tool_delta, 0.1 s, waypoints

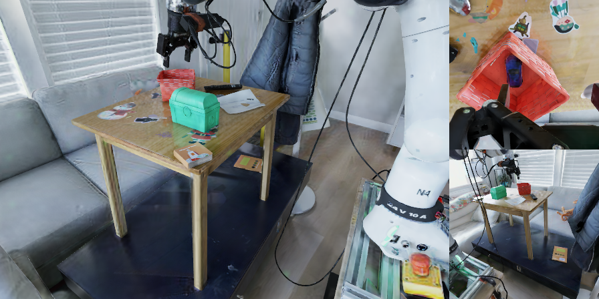R -157 219 904, -18 97 16, -64 1 -77, 87. Camera 361, 0 52 85, 100 -1 0

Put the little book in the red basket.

R544534477500502506499
